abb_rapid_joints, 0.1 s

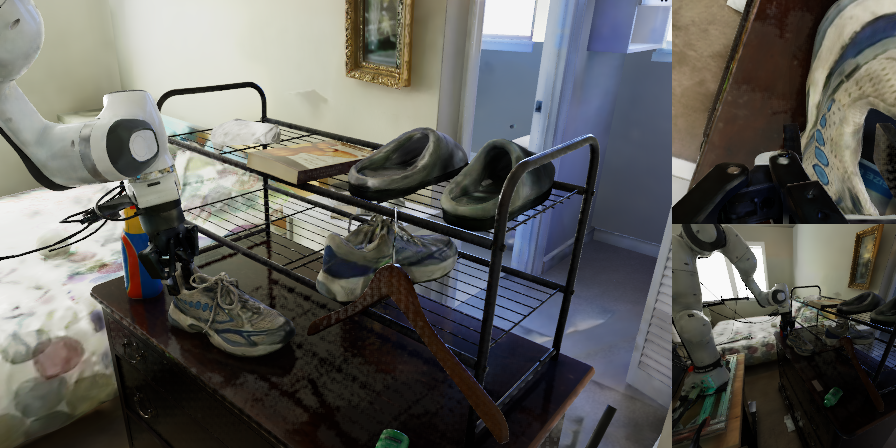R joints 29 8 -6 -134 -17 142 102, 486 182 105, 8 -15 -99, 90 44 0, 43. Camera 112 -642 576, 63 68 -38, 73 -68 0
MoveAbsJ [29.0,8.3,-5.6,-133.7,-16.7,141.6,101.6], vmax, fine, tool0;
g_MoveTo 42.6;

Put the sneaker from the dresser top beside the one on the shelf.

MoveAbsJ [28.4,13.1,-6.2,-132.5,-17.4,145.1,102.2], vmax, fine, tool0;
g_MoveTo 41.6;
